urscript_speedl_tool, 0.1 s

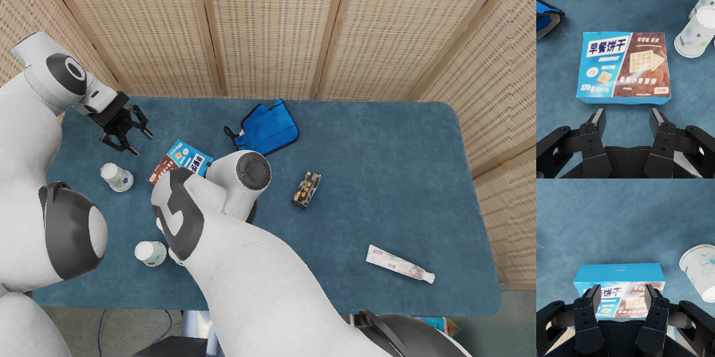R -153 755 280, -42 87 26, -52 0 -86, 50. L -351 751 397, 43 86 -26, -50 -1 -87, 50. Camera 873, 2 93 36, 100 -2 0

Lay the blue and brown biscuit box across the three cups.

speedl(in_tool([0.000, 0.000, 0.000, 0.00, 0.00, 0.00]), a=5) # right
rq_move(104) # right
speedl(in_tool([-0.001, -0.003, 0.003, 0.00, 0.00, 0.00]), a=5) # left
rq_move(105) # left
